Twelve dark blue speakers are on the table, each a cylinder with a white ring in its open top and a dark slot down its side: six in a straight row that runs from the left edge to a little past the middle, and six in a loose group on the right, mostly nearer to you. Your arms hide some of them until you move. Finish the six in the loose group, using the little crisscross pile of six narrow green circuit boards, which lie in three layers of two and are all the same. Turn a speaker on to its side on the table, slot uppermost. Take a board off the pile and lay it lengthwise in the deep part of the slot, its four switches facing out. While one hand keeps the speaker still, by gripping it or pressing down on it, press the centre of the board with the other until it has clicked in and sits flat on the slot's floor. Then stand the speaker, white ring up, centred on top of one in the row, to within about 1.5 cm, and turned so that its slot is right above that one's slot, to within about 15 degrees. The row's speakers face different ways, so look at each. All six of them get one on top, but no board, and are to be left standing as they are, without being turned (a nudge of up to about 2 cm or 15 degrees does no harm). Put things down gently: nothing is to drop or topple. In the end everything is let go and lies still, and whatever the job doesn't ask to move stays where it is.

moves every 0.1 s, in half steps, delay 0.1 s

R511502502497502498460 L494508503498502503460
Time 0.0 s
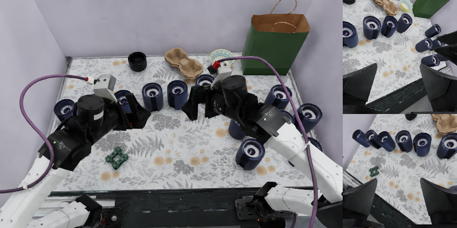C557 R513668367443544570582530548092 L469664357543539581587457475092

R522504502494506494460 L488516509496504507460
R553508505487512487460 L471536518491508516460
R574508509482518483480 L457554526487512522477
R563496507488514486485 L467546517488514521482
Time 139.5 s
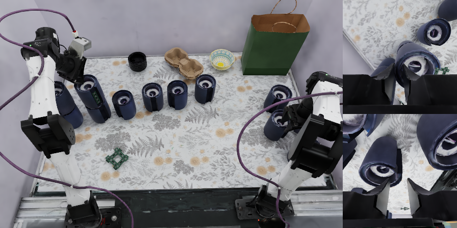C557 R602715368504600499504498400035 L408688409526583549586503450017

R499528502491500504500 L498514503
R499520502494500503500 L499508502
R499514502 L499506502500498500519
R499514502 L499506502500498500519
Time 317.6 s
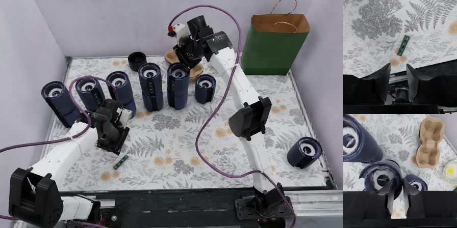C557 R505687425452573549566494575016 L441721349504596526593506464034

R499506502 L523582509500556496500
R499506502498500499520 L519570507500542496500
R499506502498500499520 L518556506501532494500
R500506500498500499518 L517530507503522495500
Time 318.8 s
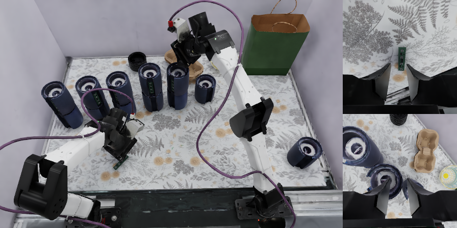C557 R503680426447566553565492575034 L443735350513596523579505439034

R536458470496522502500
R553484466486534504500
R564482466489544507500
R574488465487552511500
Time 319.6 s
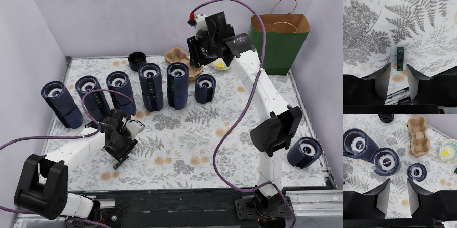C557 R517670415458565563585505552034 L444735350513596523578504438034

R578526467477560515500
R578532462476560514500
R577530460476560514500
R576528461476560514500
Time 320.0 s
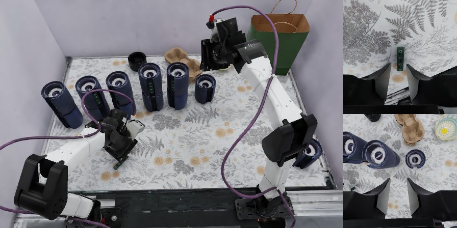C557 R528672409469568566595519524035 L444735350513596523578504438034

R575532459476558514500
R576540454472558512500
R577546452471558511500
R576548450471558511500
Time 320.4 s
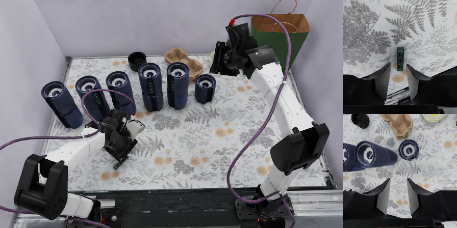C557 R535673405477570568596529502035 L444735350513596523578504438034

R576552445468558511500
R577554441466560510500
R577554441466560510500
R576556438464560509500
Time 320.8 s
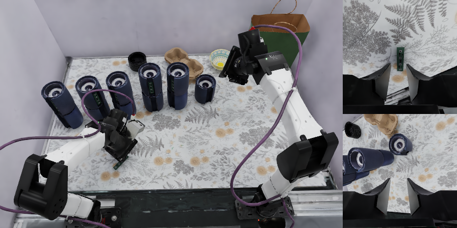C557 R544676400486574566589538476035 L444735350513596523578504438034

R577560436464558509500
R576560434465558507500
R576560431465558507500
R574558430465558507500
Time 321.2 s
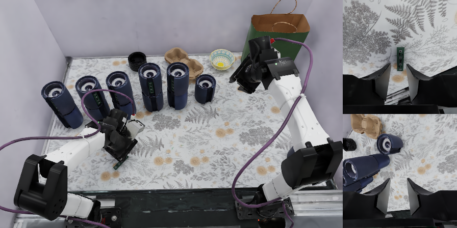C557 R553680394495579561576543450035 L444735350513596523578504438034

R574556430465558507500
R573558427464558506500
R572560424463558508500
R575560421463558508500
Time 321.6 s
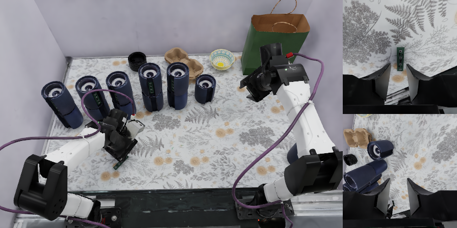C557 R562683388502584554556544430035 L444735350513596523578504438034

R574560418463558508500
R573558415464558506500
R569558415464558506500
R568558412463558508500
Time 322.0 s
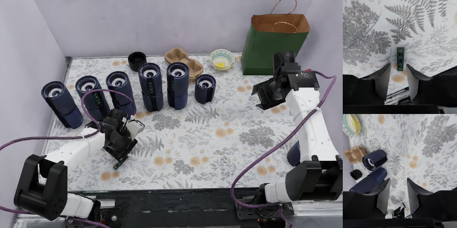C557 R572687381509588546531542415035 L444735350513596523578504438034

R570558409463558508500
R569558406463556508500
R569556403463556508500
R565554401463554511500
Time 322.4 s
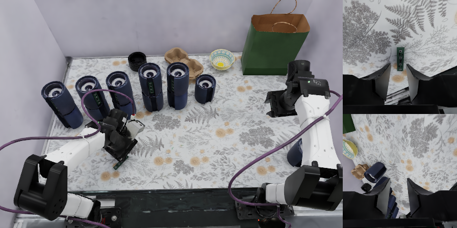C557 R582691373514592537503537407035 L444735350513596523578504438034

R563554400463554511500
R561554397464554514500
R557554395465552516500
R556554394464550518500
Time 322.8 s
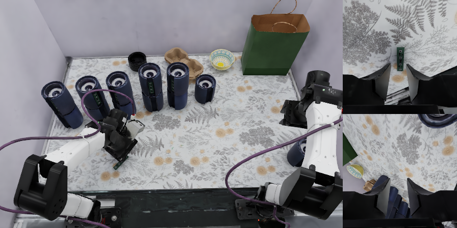C557 R596695363518595527472531409035 L444735350513596523578504438034

R551554393466548519500
R526546413469534517500
R520546414471530518500
R517544420473526519500
